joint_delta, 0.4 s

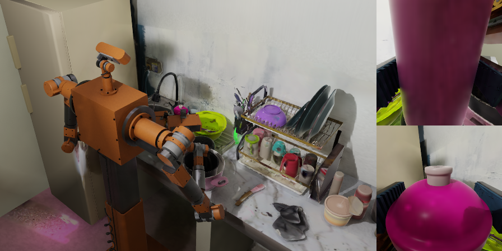R joints 113 -76 -123 -108 50 24 -19, 434 3 442, 63 77 9, 77 -63 -3, 77. L joints -85 -79 144 -112 25 2 -28, 429 5 377, 58 -80 15, -81 -59 2, 67. Camera -777 -1076 1451, 63 53 -56, 65 -76 0

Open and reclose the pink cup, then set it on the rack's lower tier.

R780666179547828296443460 L351617583560408391415460
